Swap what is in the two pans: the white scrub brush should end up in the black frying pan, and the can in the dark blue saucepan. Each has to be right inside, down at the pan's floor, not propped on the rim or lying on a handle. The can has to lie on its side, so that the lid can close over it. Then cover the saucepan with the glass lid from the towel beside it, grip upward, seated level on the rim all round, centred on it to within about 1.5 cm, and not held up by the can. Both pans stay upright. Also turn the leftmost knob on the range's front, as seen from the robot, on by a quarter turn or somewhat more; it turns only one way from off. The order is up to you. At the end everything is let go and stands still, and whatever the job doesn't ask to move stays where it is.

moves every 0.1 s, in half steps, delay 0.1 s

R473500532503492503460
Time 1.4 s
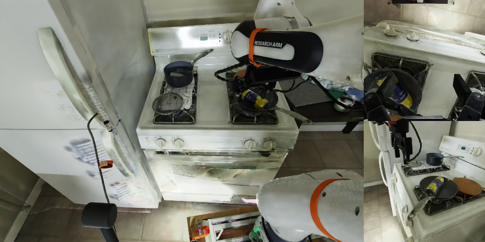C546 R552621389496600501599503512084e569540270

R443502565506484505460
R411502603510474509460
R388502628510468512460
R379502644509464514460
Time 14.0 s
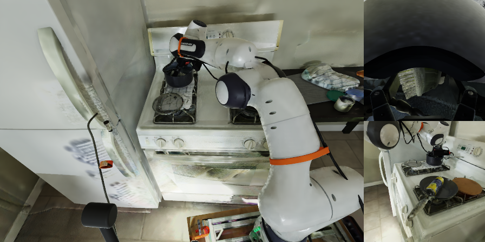C546 R474656491456589515531499595074e543588368

R496510504503498494500
R497508506
R499506507
R499506507
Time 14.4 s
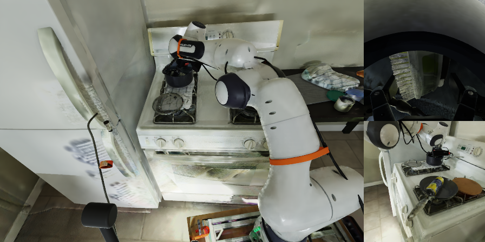C546 R473657491457589515531498595074e543588368

R497506506
R496504504
R495504506
R496502507
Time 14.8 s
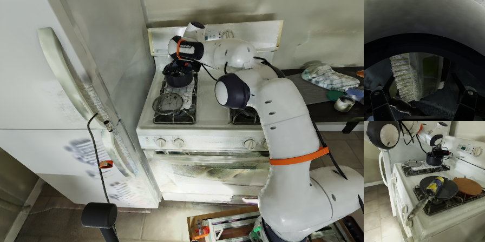C546 R473658491459590516530497595074e542588368

R497500506
R499500504
hold
hold
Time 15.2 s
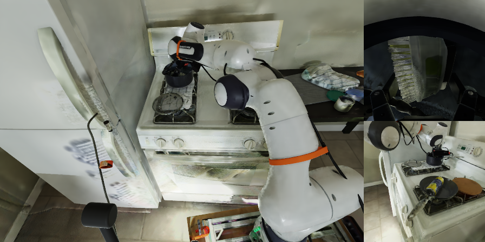C546 R473658492459590516530496595074e542589369

hold
R500498497
R501498496
R501500496
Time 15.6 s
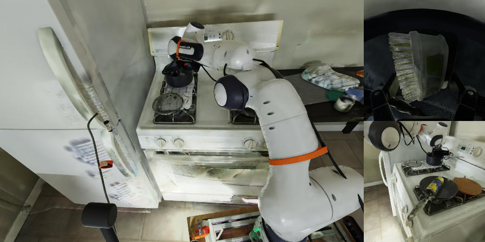C546 R473658492459589517531497595074e542590369

R501500496
hold
hold
hold
R501498499500500500460
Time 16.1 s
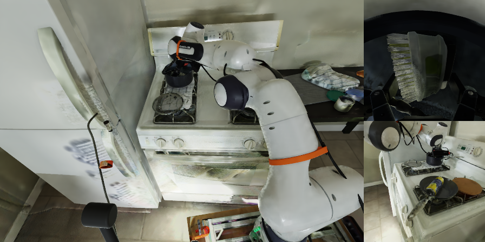C546 R473658492459590516530497595074e542590369

R501498499500500500460
R501498499500500500460
R501500499500500500460
R501500499500500500460
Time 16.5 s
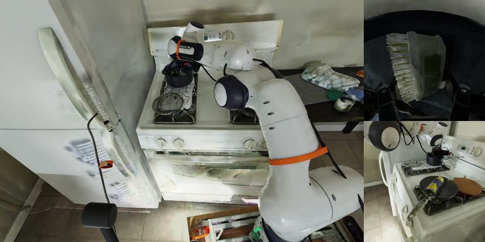C546 R473658492459590516530497595063e542590369

R501500499500500500460
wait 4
R501466499
R501432499
R503392494504500501490
R503360494507500504490
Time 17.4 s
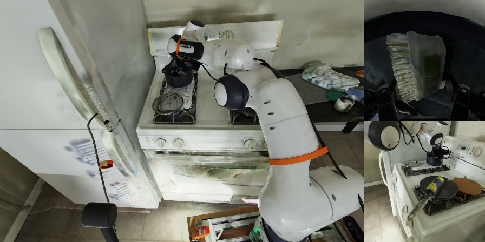C546 R473654492459590516531497595063e542588368

R506348487512500505490
R513348480510500507490
R536390454506516505490
R539438449500518503490
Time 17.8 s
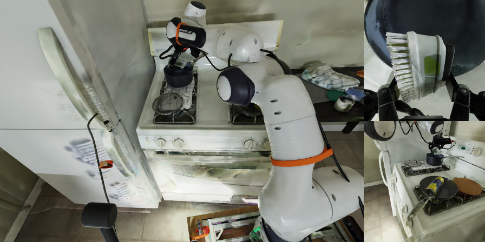C546 R473632492457587523532491594063e544579364

R560470425497534503490
R581496406494546503490
R600510388494556503490
R615518372493560502490
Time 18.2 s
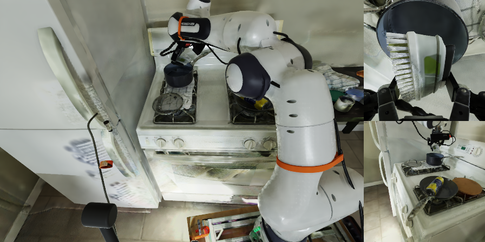C546 R480625487460587530547491588063e548564355

R624528358493562502490
R624546353492562500490
R620552357494564500490
R610556368497566500490
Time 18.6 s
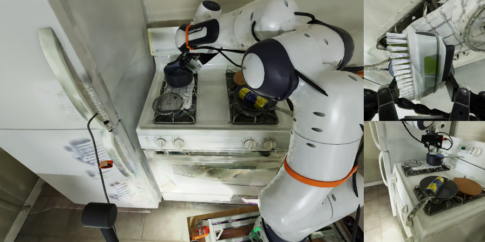C546 R495629472470588537571495570063e552549338

R602560376499568501490
R591570388499566501490
R583578397500566503490
R570590415502560504490
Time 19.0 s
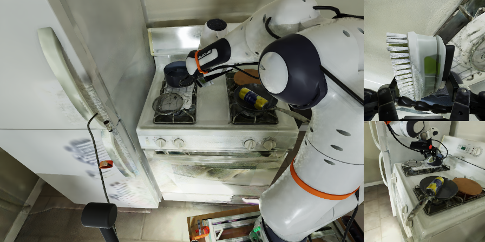C546 R511640456486590541590495542063e556542326

R556600429500554506490
R535600450502534507490
R520594469503520506490
R507574490503508506490
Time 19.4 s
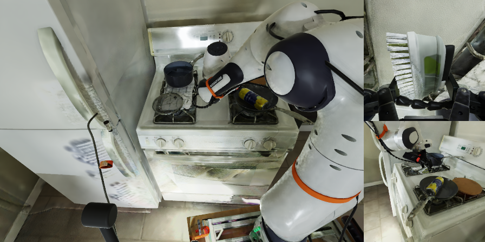C546 R520656444496590542598495519063e557541324

R497558503504504504490
R492538512
R492526515
R491516513
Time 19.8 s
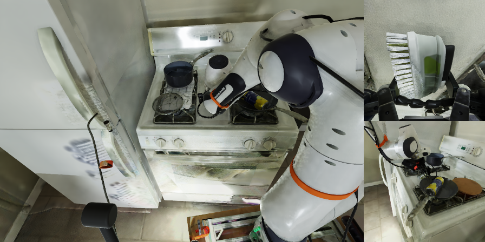C546 R521666442497590543599496516063e556543327

R492510515
R492506515
R492504515
R492502515
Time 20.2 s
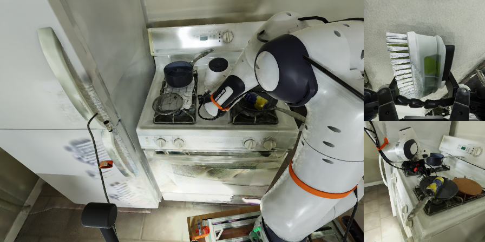C546 R521668442497590543599496516063e555544329

R492500515
R492498515
R492496515
R494498513
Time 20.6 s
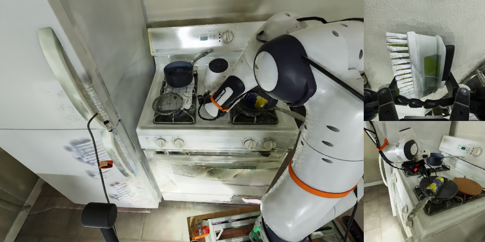C546 R521668443496590543599496516063e555544329

R496498510
R498500509
R499498507
R499498507
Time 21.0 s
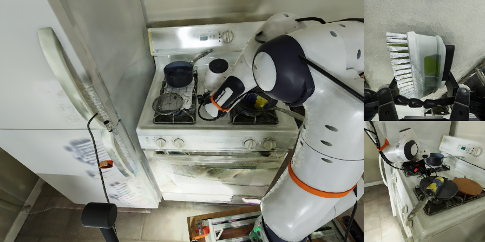C546 R520668443496590544599497516063e554544330

R499498504
hold
hold
hold
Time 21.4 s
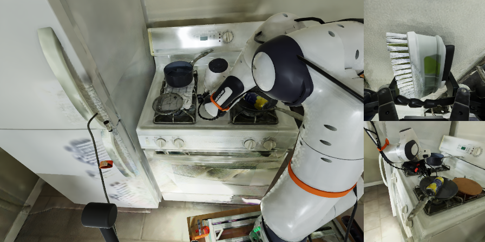C546 R520668444496589545599497516063e554544330

R500502497499500499518
R500500497499500499518
R500500497499500499518
R501500499499500499512
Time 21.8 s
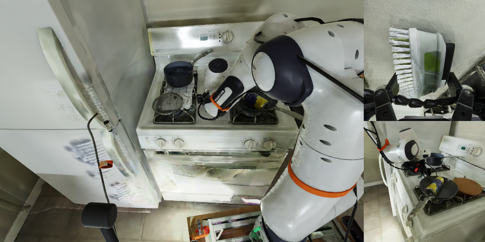C546 R520668444496589545599497516074e554544330

hold
R503502497
R503502497
hold
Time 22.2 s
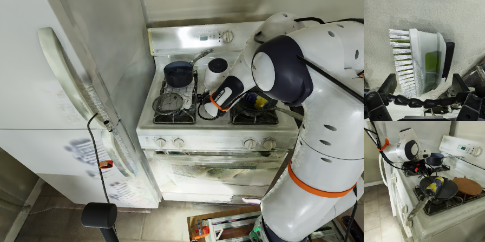C546 R520668444496589544599497516081e554544330

hold
hold
hold
hold
